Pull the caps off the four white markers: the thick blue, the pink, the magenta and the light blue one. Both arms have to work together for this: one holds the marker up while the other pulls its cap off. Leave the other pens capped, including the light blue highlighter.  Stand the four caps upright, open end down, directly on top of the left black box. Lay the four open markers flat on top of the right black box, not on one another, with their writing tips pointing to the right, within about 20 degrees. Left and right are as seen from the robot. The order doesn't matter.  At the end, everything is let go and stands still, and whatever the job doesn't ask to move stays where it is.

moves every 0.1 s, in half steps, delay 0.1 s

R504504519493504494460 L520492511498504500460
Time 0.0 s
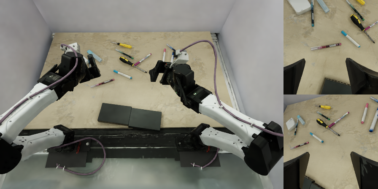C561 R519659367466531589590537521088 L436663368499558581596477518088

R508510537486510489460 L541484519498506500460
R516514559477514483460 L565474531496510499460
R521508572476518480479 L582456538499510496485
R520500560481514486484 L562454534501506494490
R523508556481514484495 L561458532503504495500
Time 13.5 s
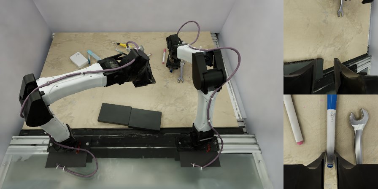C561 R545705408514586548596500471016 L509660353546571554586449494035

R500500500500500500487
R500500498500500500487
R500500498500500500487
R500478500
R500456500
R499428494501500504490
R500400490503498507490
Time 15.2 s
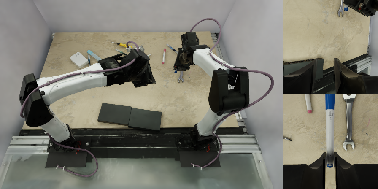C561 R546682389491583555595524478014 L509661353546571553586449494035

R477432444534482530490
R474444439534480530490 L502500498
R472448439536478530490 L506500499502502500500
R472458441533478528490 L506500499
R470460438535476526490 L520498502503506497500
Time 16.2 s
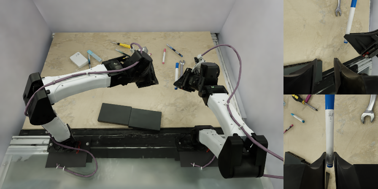C561 R541678361458558570584554506014 L513663353549569553585448489035

R471484457533476517490 L561488503511520486500
R474484470530478513490 L560484507511518486500
R477488474526480512490 L559482509512516484500
R478486481523482509490 L554478508509514486500
R484480490519486506490 L547472508509512486500
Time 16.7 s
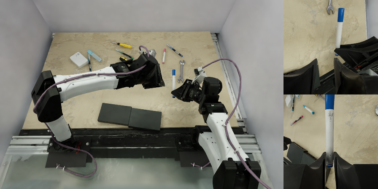C561 R538681351445544572577560522014 L522668354556566550582447480035

R488476497516490503490 L541468511509508486500
R491476502514492501490 L538468512507506487500
R493478505512494501490 L534472514507506487500
R493478505512494501490 L534474514506506489500
R493478505510496500490 L530476513506504489500
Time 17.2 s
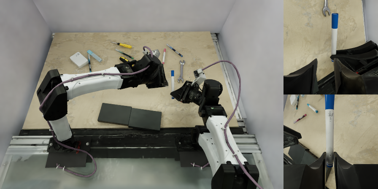C561 R537680351443541571576560526014 L525668355558565550581446477035

R495482503508496502490 L527472510506504489500
R495486503506498501490 L523468507505504489500
R498490502 L521464507505504489500
R498492502 L519464506504504491500
R500494502 L520466504506504491500
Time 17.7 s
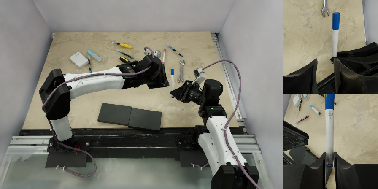C561 R536678351442538572575559529014 L526669356558564550580445477035

L518468504506504491500
L514474503504504493500
L509482504503502495500
L506488501
L502494500
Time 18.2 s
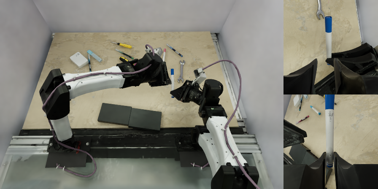C561 R536678351442538572575559529014 L529665357561561550578443474035

hold
hold
hold
hold
hold
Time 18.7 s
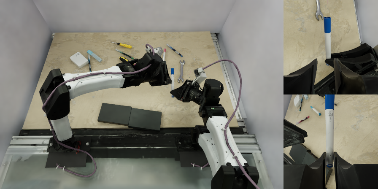C561 R536678351442538572575559530014 L529665357562561550578443474035

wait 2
L510512508
L523522517
L534530524
L539536527
L536530524
L530520523
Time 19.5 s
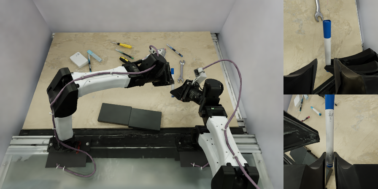C561 R536678351442538572575559529014 L533670359561561550578443474035

L524510522
L520506521
L515506518
L511506517
L505506513
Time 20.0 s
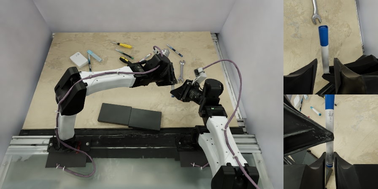C561 R536678351442538572575559529014 L537673361562561550578443473035

L503504513
L502502511
L502502511
L502502511
L500502510
L498502508500500500465
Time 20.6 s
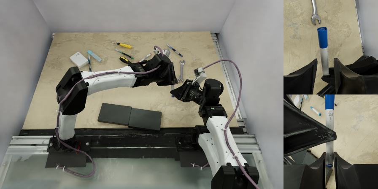C561 R536678351442538572575559529014 L538673362562561550578443473035

L499502504500500502465
L500500500500500500478
L500500500500500500487
L500500498498500500486
L500500498498500500487
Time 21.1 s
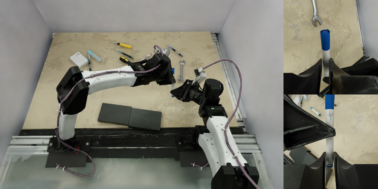C561 R537678352443538573575559529014 L538673363562561550578443473014

R498502498500498500522
R498502498500498500522
R498502498500498500520
hold
hold
hold
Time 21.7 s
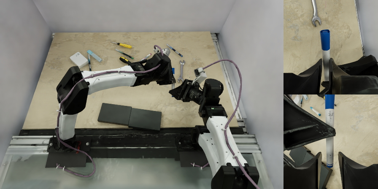C561 R536678351442538573575559529034 L538673363562561550577443473014

hold
R506498491
R514494485
R522490474
R528484467
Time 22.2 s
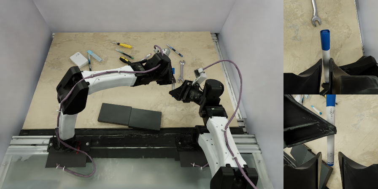C561 R538677350442537572575559529034 L538673363562561550577443473014

R527486461 L485504484506502510490
R523492458495496497500 L473506472512504519490
R509490457492488498500 L453508453520508531490
R497484456491480502500 L433508440526510540490
R479476465493472505500 L417500429533514546490
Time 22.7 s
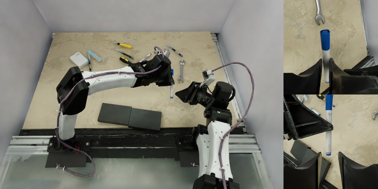C561 R543671345443536573576557531034 L534677359557565550582452470014

R468472470492466508500 L408484433537514547490
R454468478492462508500 L400480443541514548490
R449464483492458508500 L394486452540514550490
R445462488494458509500 L389494457540514552490
R448462493494460509500 L386498461539516554490
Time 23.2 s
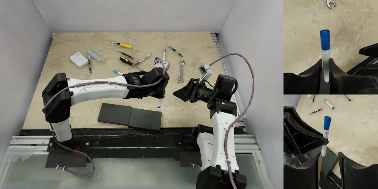C561 R536664343427536558565561544034 L521675346547567557586479454014

R448466495494462509500 L385494465539516554490
R447466497494462509500 L384490467541516554490
R446468496496462509500 L384486471541516554490
R445468498496462509500 L381488474541516556490
R443468500498462508500 L380486480541516556490
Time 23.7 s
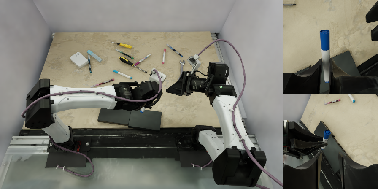C561 R526659343414536536550568553034 L505673338536566566582511444014

R442466502500462508500 L379486484541516556490
R440470501500462510500 L380484488541516556490
R438474501500464510500 L382482489541516556490
R433478496500462510500 L391482495540514552490
R431480495500464510500 L400482497536512549490
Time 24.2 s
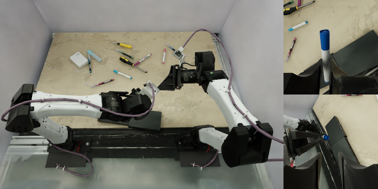C561 R515655344407533515535571561034 L491671334528562573570539440014

R451484498500474508500 L424486502529508537490
R456488495498480508500 L443490506522504529490
R460490493498484508500 L456496507518500522490
R457492491497482505500 L460498506515500518490
R464492494497486505500 L463500502513500517490
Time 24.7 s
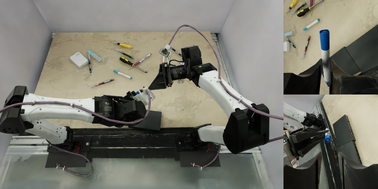C561 R504655342405530498522573565034 L483669334524557579561554442014

R474494498497492505500 L467502503511500515490
R479496495499494506500 L469500501510500512490
R479498493499496504500 L471500502510500512490
R479504491 L471500502510500512490
R482510490 L475498503508500510490
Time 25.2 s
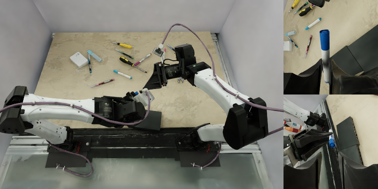C561 R500653342404528494517572567034 L481670334522556580558558443014

R483516492494500501500 L483496502507500508490
R489520494492502498500 L491496502
R495522497492502498500
R498520500495504497500
R500522500495504497500
